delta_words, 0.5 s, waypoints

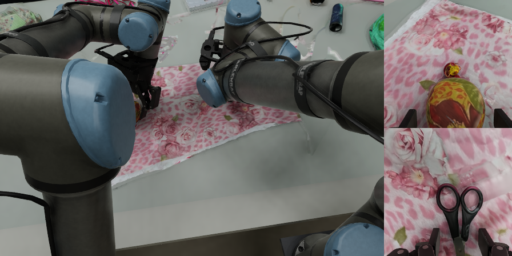R 116 830 552, 1 100 0, 24 0 97, 48. L -177 816 481, -31 82 -48, -84 0 54, 88. Camera 856, 0 89 46, 100 0 0

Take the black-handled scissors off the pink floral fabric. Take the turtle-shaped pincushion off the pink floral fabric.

R right 1 down 9 near 1 open 1 L left 7 down 15 near 10 tipaway 0
